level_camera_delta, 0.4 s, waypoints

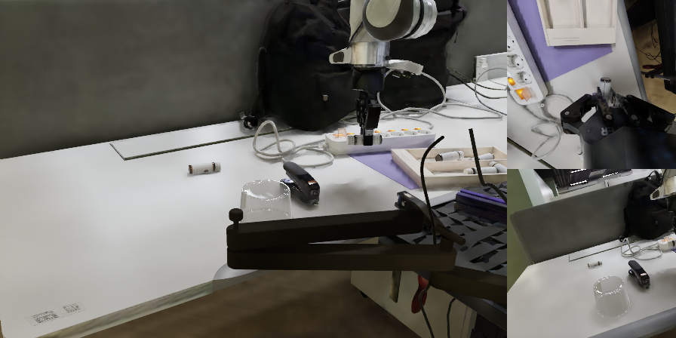R 260 366 1058, 3 99 -15, 2 -15 -99, 23. Camera 471, 0 38 92, 100 0 0

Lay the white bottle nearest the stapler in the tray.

R670523506490491502477
